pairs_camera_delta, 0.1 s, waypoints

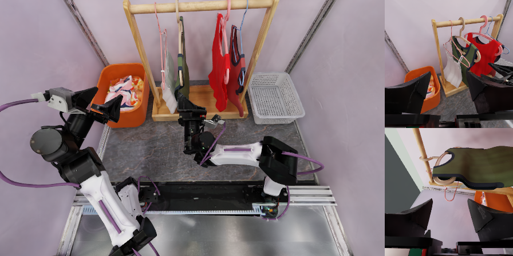R -38 -103 634, 0 -96 29, 0 29 96, 85. L -265 -105 502, 33 -92 23, 94 31 -14, 85. Camera 855, -3 -49 -87

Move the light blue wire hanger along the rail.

R: position x=-6 y=-3 z=-1 rotation rx=-0.7 ry=+1.8 rz=-1.2 grip=+1 | L: position x=+0 y=+0 z=+0 rotation rx=-0.1 ry=+0.0 rz=+0.2
